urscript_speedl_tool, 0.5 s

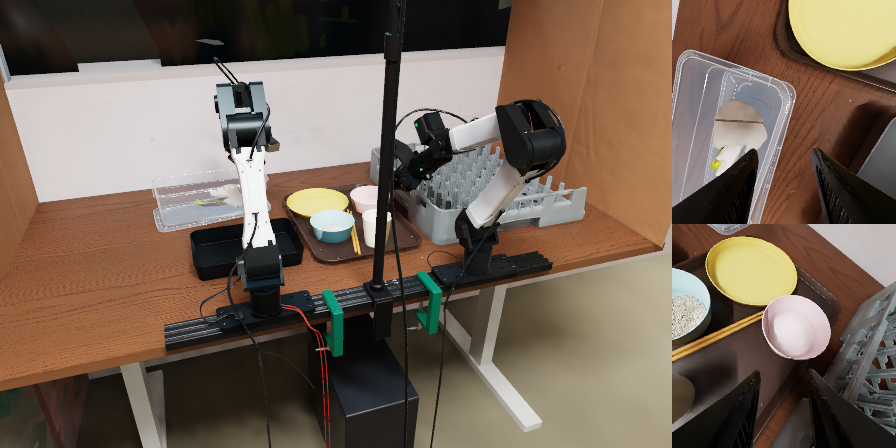R 160 555 1236, -53 66 53, 51 -25 82, 36. L -234 547 1270, 10 93 36, 64 21 -74, 42. Camera 688, 0 49 87, 100 0 0

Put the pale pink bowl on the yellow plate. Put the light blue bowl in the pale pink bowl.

speedl(in_tool([0.019, -0.009, 0.046, 0.26, -0.28, -0.26]), a=5) # right
rq_move(155) # right
speedl(in_tool([0.046, 0.138, 0.033, -0.15, 0.20, -0.38]), a=5) # left
rq_move(136) # left
